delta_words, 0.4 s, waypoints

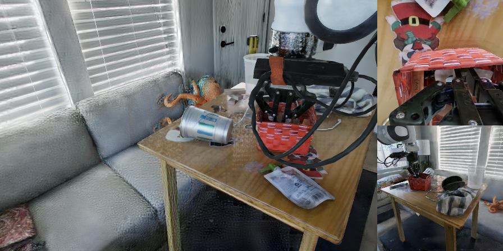R 194 278 485, -2 100 6, -93 -4 37, 14. Camera 346, -4 48 88, 100 7 0

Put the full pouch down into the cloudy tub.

R left 6 up 14 near 3 tipnear 9 ccw 1 tipleft 3 close 14
